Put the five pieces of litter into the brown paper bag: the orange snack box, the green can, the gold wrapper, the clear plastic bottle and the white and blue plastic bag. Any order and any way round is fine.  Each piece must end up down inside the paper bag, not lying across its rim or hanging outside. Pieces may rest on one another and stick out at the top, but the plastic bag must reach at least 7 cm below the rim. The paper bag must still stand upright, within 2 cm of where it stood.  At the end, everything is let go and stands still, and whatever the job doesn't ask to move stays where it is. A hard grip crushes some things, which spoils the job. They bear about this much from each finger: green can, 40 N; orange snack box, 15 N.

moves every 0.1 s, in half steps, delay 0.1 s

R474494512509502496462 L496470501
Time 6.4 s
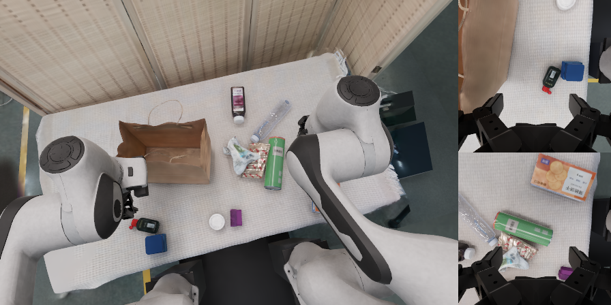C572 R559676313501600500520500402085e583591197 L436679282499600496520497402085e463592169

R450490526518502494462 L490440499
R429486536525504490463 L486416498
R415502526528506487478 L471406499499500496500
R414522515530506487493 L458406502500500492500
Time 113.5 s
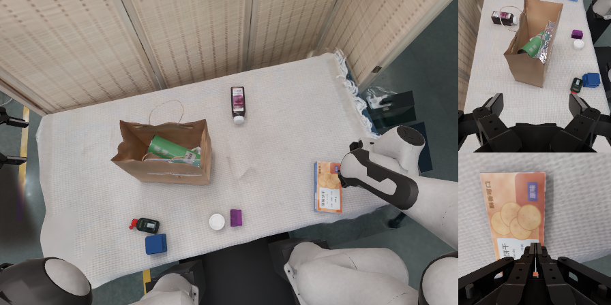C572 R609729299491598481599507489001e590585230 L383642307556582512522500402085e437587222

R511534521492498506499
R512536519493498504499
R513530520493498502499
R514524518
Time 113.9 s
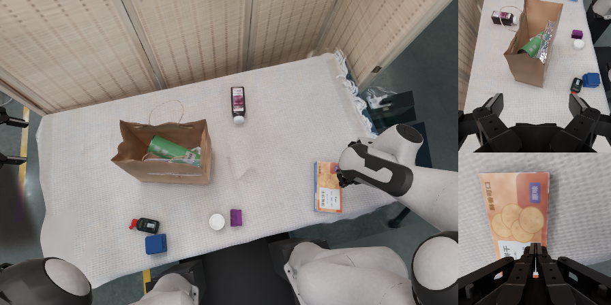C572 R608731299488597478599510489001e589585236 L383642307556582512522500402085e437587222

R514520518
R512516519
R510514519
R510514519
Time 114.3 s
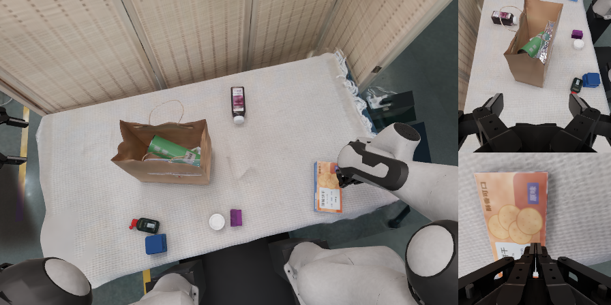C572 R609732300488597477599510489001e588585240 L383642307556582512522500402085e437587222

R511514515
R511514507
R506512500
R503508497
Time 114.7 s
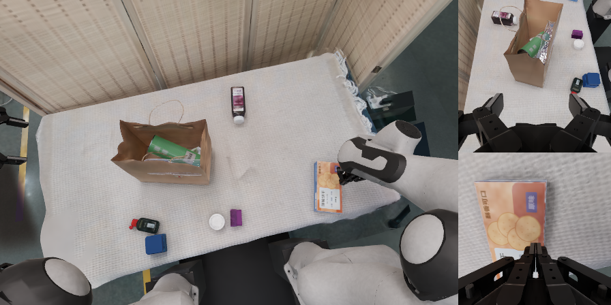C572 R610734302488597477599510489001e587585243 L383642307556582512522500402085e437587222

R499502498
R496498499
R496494499
R496494501
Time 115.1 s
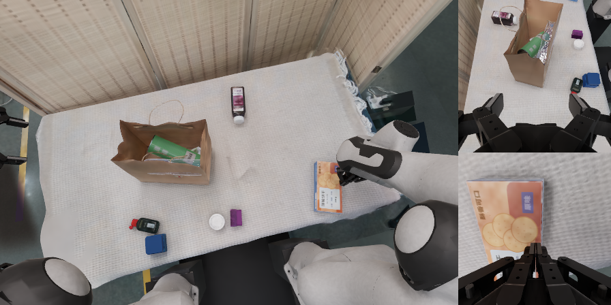C572 R611735302488596476599509489001e586585246 L383642307556582512522500402085e437587222

R496494501
R496494501
R496494499
R496494499
R496494499
R496504499
R494512499
R497516497
R497522495
R500528494
R500526492
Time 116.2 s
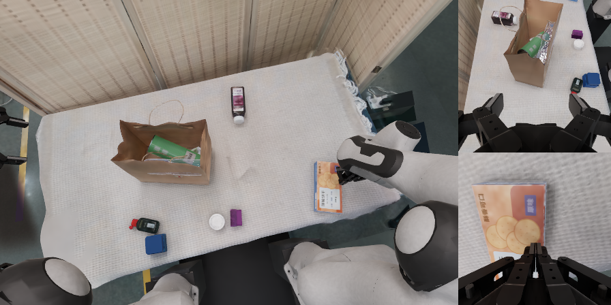C572 R610735303486597478599512488001e587585246 L383642307556582512522500402085e437587222

R504530491
R504532491
R506532493
R506532491495498495499
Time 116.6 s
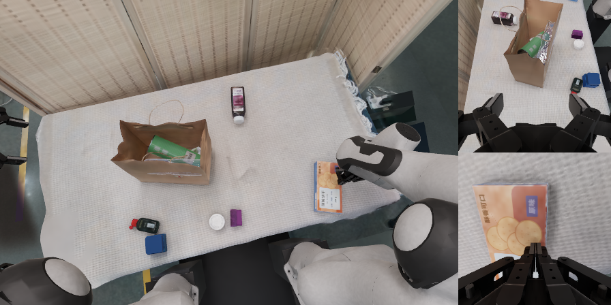C572 R609736303485597479598513488001e586586247 L383642307556582512522500402085e437587222

R506530491495498495499
R506526491495498495499
R504522493495498497499
R504520493495498497499
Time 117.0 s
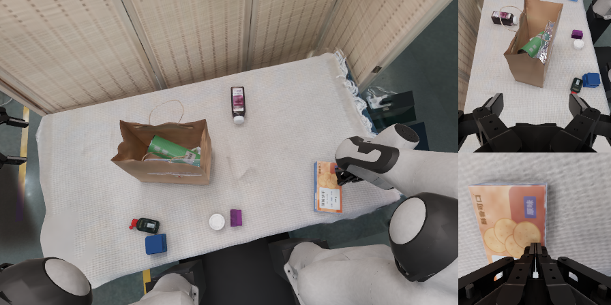C572 R610737303485597479599512488001e586586249 L383642307556582512522500402085e437587222

R504520493497496497499
R504520493495496495499
R503518495495498495499
R501514494
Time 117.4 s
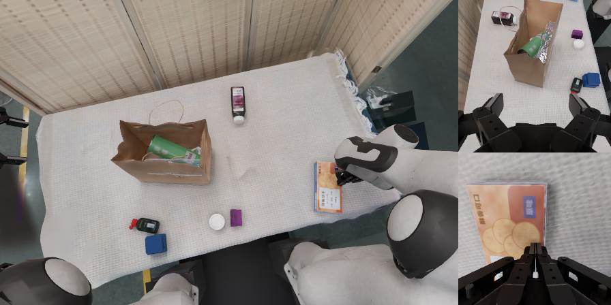C572 R610739302486597478599512489001e585586250 L383642307556582512522500402085e437587222

R501510496
R501510496
R501510496
R501510496
R501510496
R501510496
R501510496
R501510496
R501510496
R501510496
R512506495498500501499
R520502495497500503499
R529502493499500506499
R535504492498500508499
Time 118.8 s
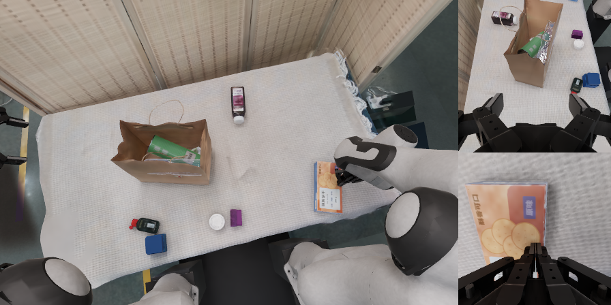C572 R610739302485597479599513489001e585586251 L383642307556582512522500402085e437587222

R541506492498500510499
R548508492498500510499
R550512490496500509499
R550516490495500511499
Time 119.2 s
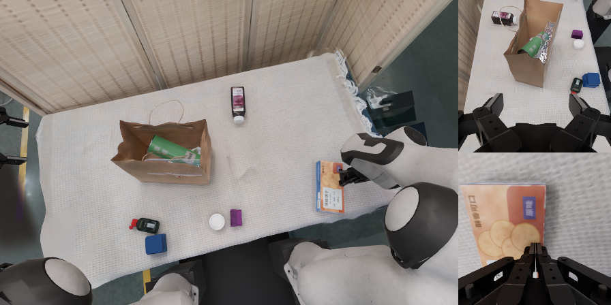C572 R612739302479596480598519490001e585587252 L383642307556582512522500402085e437587222

R551522488495500511499
R552526489496500509499
R555532487494500507499
R553538487495500505499
